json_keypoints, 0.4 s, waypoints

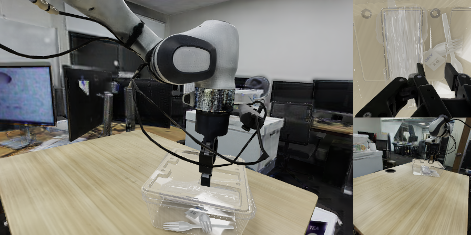R 542 -403 100, 0 0 -100, -94 -35 0, 34. Camera 141 -591 341, 79 57 -21, 59 -81 5
{"arm": {"points": [542.0, -403.3, 220.2, 567.4, -393.4, 100.3, 517.1, -412.4, 100.1]}}

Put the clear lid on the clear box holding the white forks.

{"arm": {"points": [542.2, -402.3, 219.1, 576.1, -388.5, 98.8, 505.7, -415.1, 99.4]}}
